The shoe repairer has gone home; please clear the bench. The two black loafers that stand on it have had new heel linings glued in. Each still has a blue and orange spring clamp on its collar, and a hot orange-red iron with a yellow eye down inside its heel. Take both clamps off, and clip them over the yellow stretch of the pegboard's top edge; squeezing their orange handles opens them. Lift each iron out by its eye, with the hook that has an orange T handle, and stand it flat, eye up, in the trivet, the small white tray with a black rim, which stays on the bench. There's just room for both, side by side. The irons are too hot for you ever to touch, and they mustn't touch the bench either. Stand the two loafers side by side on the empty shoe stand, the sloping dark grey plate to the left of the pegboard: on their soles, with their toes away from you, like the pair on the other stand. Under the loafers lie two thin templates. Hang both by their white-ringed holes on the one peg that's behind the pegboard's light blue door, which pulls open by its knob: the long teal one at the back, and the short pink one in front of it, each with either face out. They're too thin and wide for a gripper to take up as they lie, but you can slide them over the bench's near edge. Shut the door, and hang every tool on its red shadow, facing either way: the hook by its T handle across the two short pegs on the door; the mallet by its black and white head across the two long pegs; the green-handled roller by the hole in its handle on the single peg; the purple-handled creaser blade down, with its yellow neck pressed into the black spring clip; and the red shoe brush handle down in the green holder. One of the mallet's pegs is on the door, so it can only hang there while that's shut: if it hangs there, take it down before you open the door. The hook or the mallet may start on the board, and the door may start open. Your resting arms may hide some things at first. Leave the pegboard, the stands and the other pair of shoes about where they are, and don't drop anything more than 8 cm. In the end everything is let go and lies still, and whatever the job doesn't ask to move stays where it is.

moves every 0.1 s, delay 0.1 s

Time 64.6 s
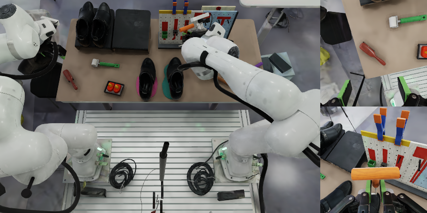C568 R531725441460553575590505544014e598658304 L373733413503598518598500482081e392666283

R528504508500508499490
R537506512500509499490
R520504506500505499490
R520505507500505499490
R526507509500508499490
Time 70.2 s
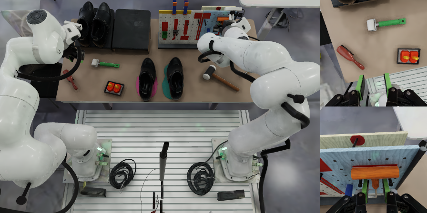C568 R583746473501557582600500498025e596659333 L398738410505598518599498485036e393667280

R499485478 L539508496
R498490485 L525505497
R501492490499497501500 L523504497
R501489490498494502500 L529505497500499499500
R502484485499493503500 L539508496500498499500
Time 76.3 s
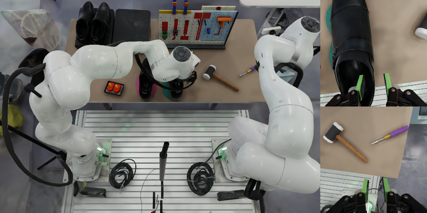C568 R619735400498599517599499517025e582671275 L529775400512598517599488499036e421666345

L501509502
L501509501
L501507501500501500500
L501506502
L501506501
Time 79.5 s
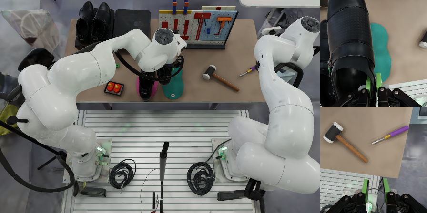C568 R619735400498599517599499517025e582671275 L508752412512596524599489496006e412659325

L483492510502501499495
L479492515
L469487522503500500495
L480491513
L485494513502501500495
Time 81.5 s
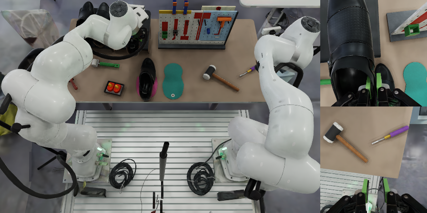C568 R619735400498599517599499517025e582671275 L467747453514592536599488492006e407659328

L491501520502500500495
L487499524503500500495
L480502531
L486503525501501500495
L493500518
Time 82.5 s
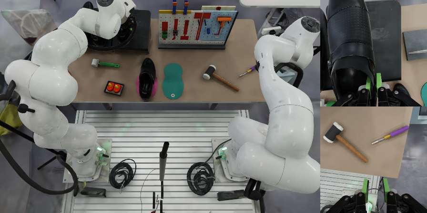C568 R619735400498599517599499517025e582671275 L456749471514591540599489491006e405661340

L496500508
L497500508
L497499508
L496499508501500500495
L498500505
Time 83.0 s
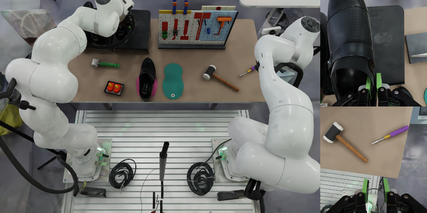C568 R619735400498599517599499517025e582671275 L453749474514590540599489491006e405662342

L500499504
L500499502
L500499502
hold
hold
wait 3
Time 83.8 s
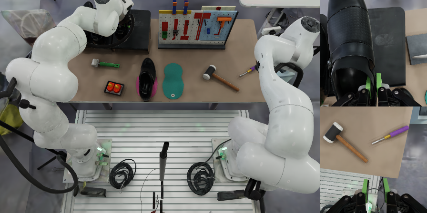C568 R619735400498599517599499517025e582671275 L453749475514590541599489490006e405662343

hold
L500508503
L500514506501500501495
L500515506
L500511504
L500507501
L500508502
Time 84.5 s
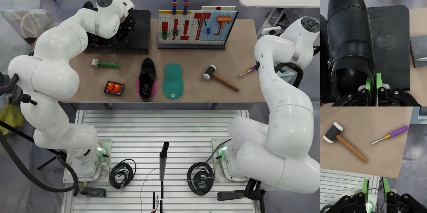C568 R619735400498599517599499517025e582671275 L453755477513590541599490490006e405663346

L501508502
L500506502
L500505501
L500506500
L501506500
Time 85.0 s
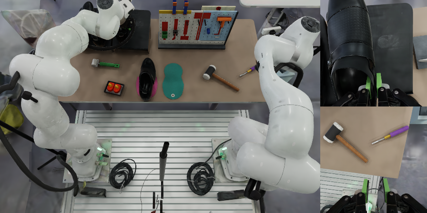C568 R619735400498599517599499517025e582671275 L453758478513590541599490490006e405664348

L500503500
hold
hold
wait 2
L501500499500501500525
L501500499500501500525
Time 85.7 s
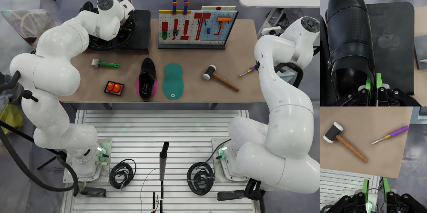C568 R619735400498599517599499517025e582671275 L453759478513590542599490490007e405664348

L500500499500500500523
L499501499500500500515
L497488493500500500507
L496475487
L495467481
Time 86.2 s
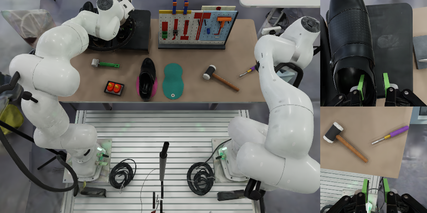C568 R619735400498599517599499517025e582671275 L453754476514590542599490490030e405663345

L496471480
L504489475497501499500
L510502468496501499500
L514507464496501499500
L507503479
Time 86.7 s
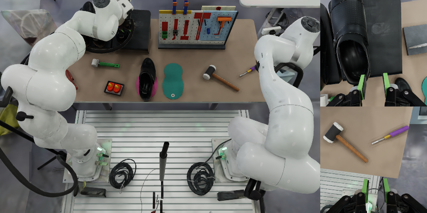C568 R619735400498599517599499517025e582671275 L456748462515591538599488489030e405660333

L506504480498500499500
L510508476497501499500
L515510465497501499500
L509504477
L507505479498500499500
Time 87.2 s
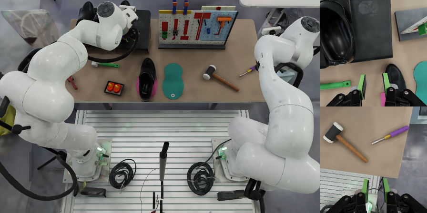C568 R619735400498599517599499517025e582671275 L461751449516592535598487489030e405658324

L511508476497501499500
L515510465496501499500
L509505477
L507505479498500499500
L510507475497501499500
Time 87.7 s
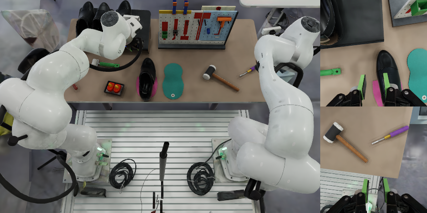C568 R619735400498599517599499517025e582671275 L466754438518594530598484489030e405658317

L514509465497501499500
L509504477
L508506479498500499500
L511508475497501499500
L514510465496501499500
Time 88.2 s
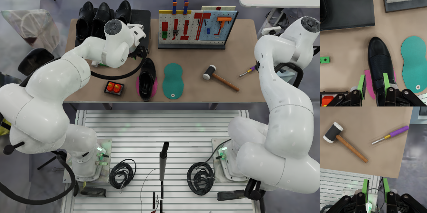C568 R619735400498599517599499517025e582671275 L472758424520595525598482488030e404658311

L508504477
L507505479498500499500
L511507475497500499500
L514509467497501499500
L509505478
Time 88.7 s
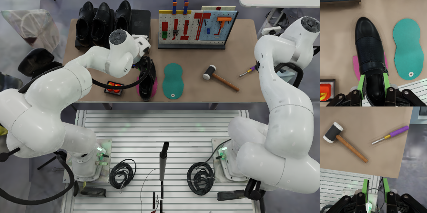C568 R619735400498599517599499517025e582671275 L478761409522596520597480488030e403659306

L505504484498500499500
L506505485
L508505483498501500500
L505503487
L504503490499500499500
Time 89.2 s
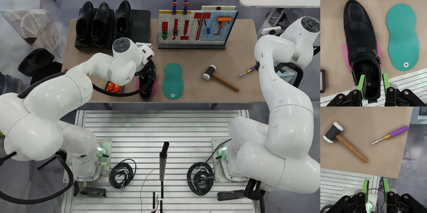C568 R619735400498599517599499517025e582671275 L482763402523596517597479488030e402659302

L503502492
L503502492
L502502494499500500500
L503502493
L503502493
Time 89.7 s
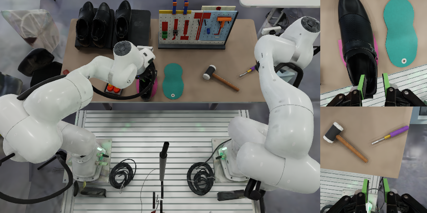C568 R619735400498599517599499517025e582671275 L483764398524596516597478488030e401659301

L502501495
L500501498
hold
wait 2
L503511502500500500506
L505522503500500500506
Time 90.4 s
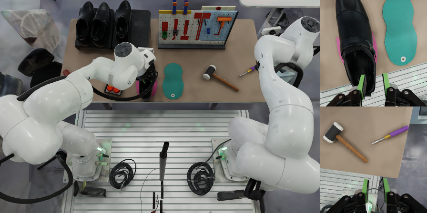C568 R619735400498599517599499517025e582671275 L484765397523596516597478488032e402659302

L507527504
L506521504
L504514502
L502508501
L502508502
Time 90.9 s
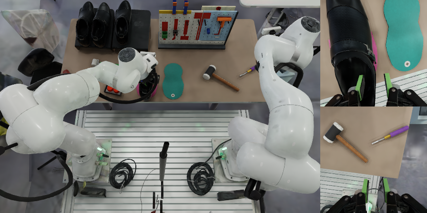C568 R619735400498599517599499517025e582671275 L486775398524596515597478488037e405658310

L502508502
L503510502
L503509502
L502507502
L502507501
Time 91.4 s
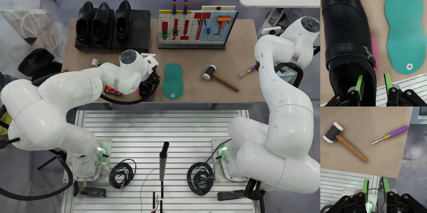C568 R619735400498599517599499517025e582671275 L487779398524596516597478488037e406658313

L502507501
L501507500
L500506499
L499505499
hold
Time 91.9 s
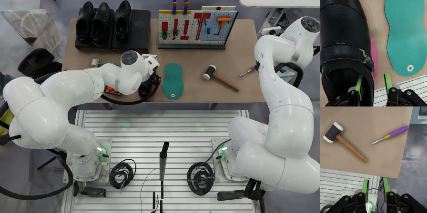C568 R619735400498599517599499517025e582671275 L487781399524596516597478488037e407658315

hold
hold
L500501500499500500464
L500500500499500500464
L500500500500501500466
L501499500500501500475
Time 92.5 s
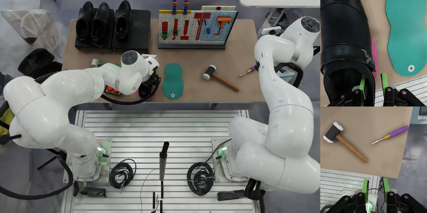C568 R619735400498599517599499517025e582671275 L487781399523596515597478488016e407658315

L500499500500500500484
L500499500500500500493
L500499500500500500494
L500499500500500500494
L500491500500500500494
L500482500
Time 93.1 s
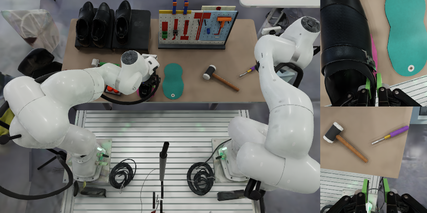C568 R619735400498599517599499517025e582671275 L487780399523596515597478488007e407658314

L500471500
L500468499
L499466508501500499494
L498465518
L496476530503501500494
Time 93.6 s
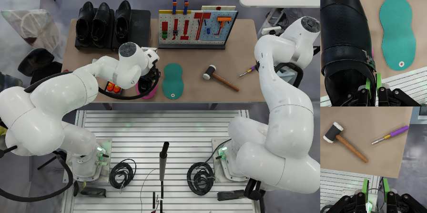C568 R619735400498599517599499517025e582671275 L487764402525595516597477488007e404659308

L494488535503501501494
L496496537504500500494
L498497525
L498494524503500500494
L497493528503501500494
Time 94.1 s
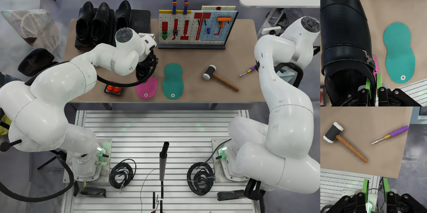C568 R619735400498599517599499517025e582671275 L485760416524595521597478487007e405658314

L495492539504501500494
L497496528
L499496524503500500494
L498493528504500500494
L495492539504500500494
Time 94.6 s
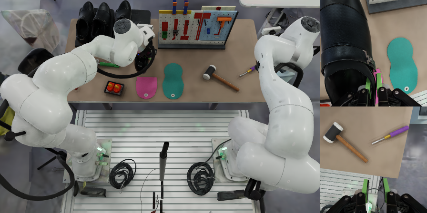C568 R619735400498599517599499517025e582671275 L482757431525593526597479485007e407658322

L497496527
L499495524502501500494
L497493528503501500494
L495492539504500499494
L497497528
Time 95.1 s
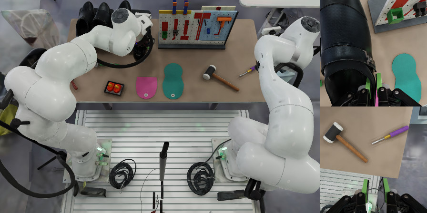C568 R619735400498599517599499517025e582671275 L479754448525592530596479484007e407659331

L499495524503501500494
L498492528504501500494
L495491537504500500494
L497497527
L500496520502500500494
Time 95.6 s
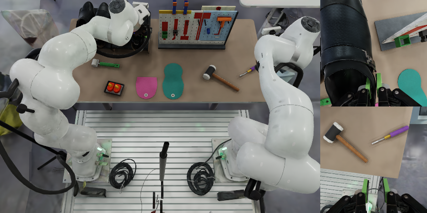C568 R619735400498599517599499517025e582671275 L477752462525591534596480482007e408661339

L500494517503500500494
L497495520
L498498516
L500497513501501500494
L500497510
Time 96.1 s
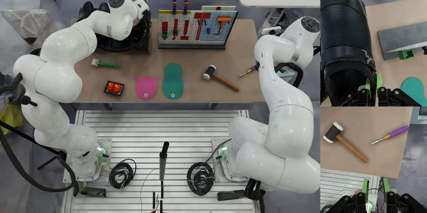C568 R619735400498599517599499517025e582671275 L477750469525590536596480482007e408663345

L499498509502500500494
L499498509
L500497509
L500497509
L499499506
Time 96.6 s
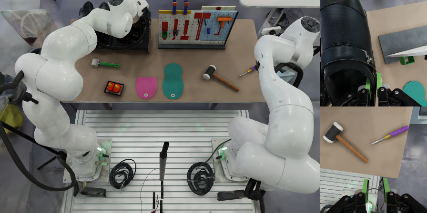C568 R619735400498599517599499517025e582671275 L476750472525589538596481481007e408664347

L500499503
hold
hold
hold
hold
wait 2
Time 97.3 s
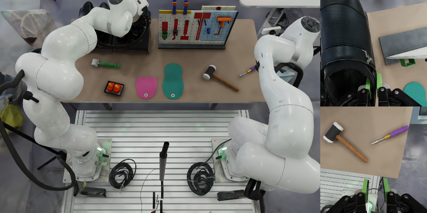C568 R619735400498599517599499517025e582671275 L476749473525589538596481481007e409665348

hold
L500508504
L500515507
L500516507
L500511505501500500494
L500507502
L500508502
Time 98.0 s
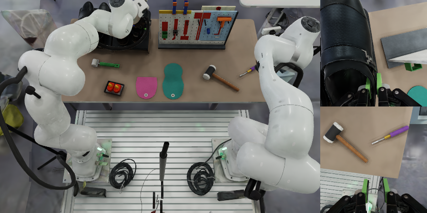C568 R619735400498599517599499517025e582671275 L476755476525589538596481481007e409666351

L500509503
L500506503
L500505501
L500506500
L500507500
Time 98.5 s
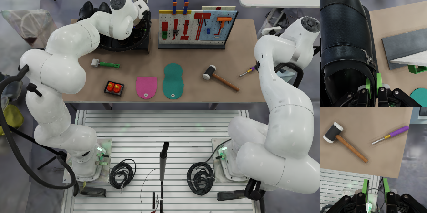C568 R619735400498599517599499517025e582671275 L476759476525589538596481481007e409667353

L500504500
hold
hold
hold
hold
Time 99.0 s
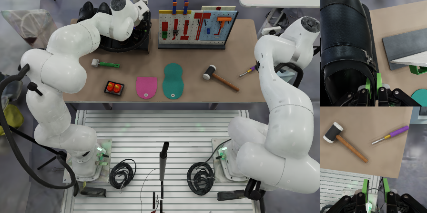C568 R619735400498599517599499517025e582671275 L476760477525589538596481481007e409667354

L499500499500500500524
L499500499500500500524
L500500499500500500523
L500502499500500500514
L496489494500500500506
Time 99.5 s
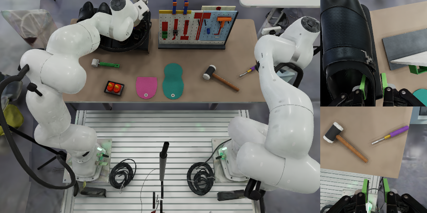C568 R619735400498599517599499517025e582671275 L476760476525589539596481481031e409666351

L492475490
L488467484
L487470483
L479484485497499499500
L471492485495498499500
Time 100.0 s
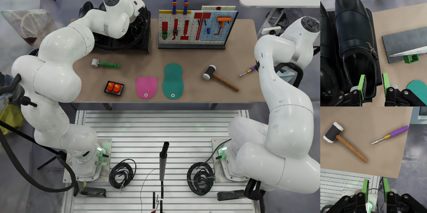C568 R619735400498599517599499517025e582671275 L470747470525589538596480482030e407662342

L466495485495499499500
L468495485496499499500
L469496484496498498500
L467498485496498499500
L479499491497499499500
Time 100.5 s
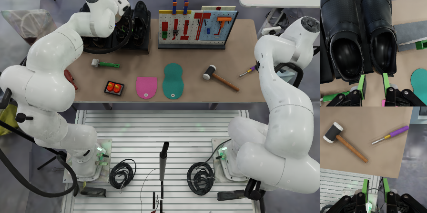C568 R619735400498599517599499517025e582671275 L452744462525591532597477488030e404659332

L480498491497499499500
L476498489496498499500
L464497485495498499500
L478497489497499499500
L481501490496499499500
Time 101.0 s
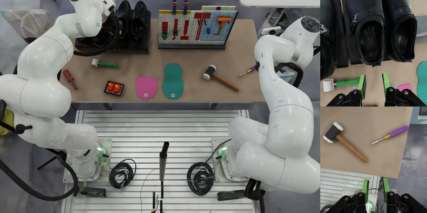C568 R619735400498599517599499517025e582671275 L439743457526593527597475493030e402658326

L476503488495498500500
L464501486494497499500
L478498490497498499500
L482503490495498499500
L477507489493497500500
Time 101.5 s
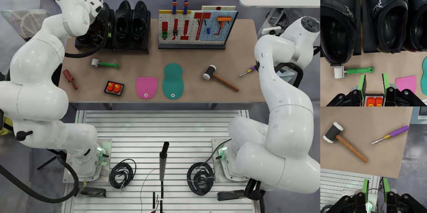C568 R619735400498599517599499517025e582671275 L428744451526594521597474500030e400658322

L465507486492496500500
L477503492496498500500
L481505491495497500500
L476510489492495501500
L466512486490495501500
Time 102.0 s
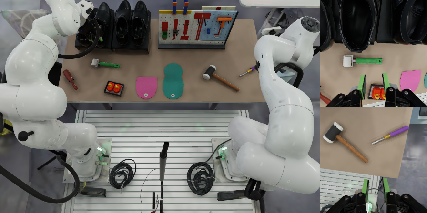C568 R619735400498599517599499517025e582671275 L413748445524596511596475511030e399658322

L479507493494497500500
L483509493494497500500
L478514491491495501500
L468517488489494501500
L480509495494497500500
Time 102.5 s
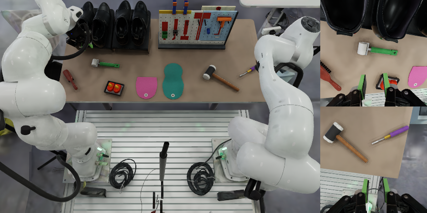C568 R619735400498599517599499517025e582671275 L400754439524597498595478523030e397658326

L484509494493497501500
L479514490490495501500
L470520489488494501500
L471519491490494500500
L474517490489494501500
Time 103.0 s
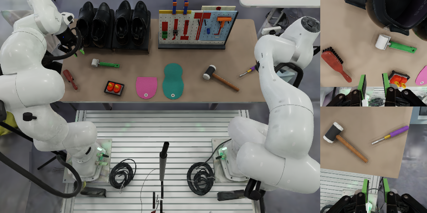C568 R619735400498599517599499517025e582671275 L388762434524596484592483535030e394660334

L474516490489494501500
L472518491489494501500
L474518490489494501500
L476516490490494501500
L485509495494497500500
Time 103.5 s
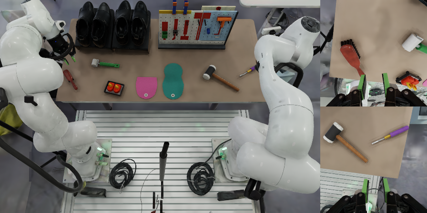C568 R619735400498599517599499517025e582671275 L374771428525592469587493549030e391663344

L488507497495498500500
L489506495495497501500
L486509496495497501500
L489507497496498500500
L493504498496499500500
